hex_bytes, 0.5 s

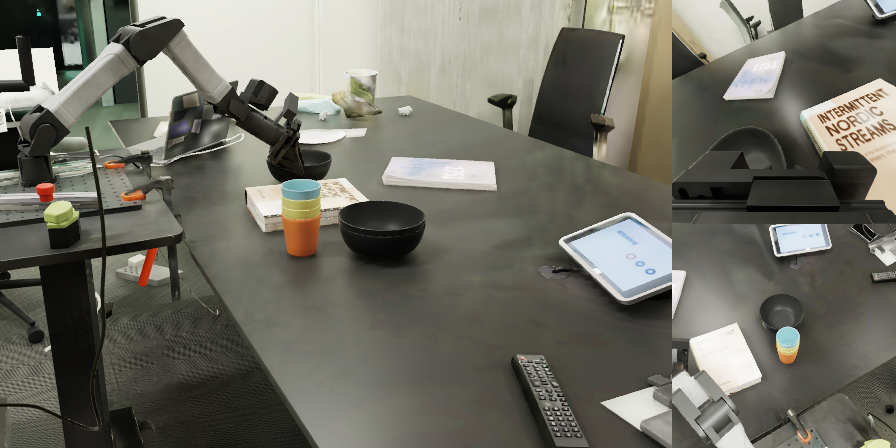R -91 496 1671, 82 56 14, -1 25 -97, 34. Camera 556, 0 36 93, 100 0 0

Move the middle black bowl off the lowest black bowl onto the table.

B9B8E763E8567F47908BD
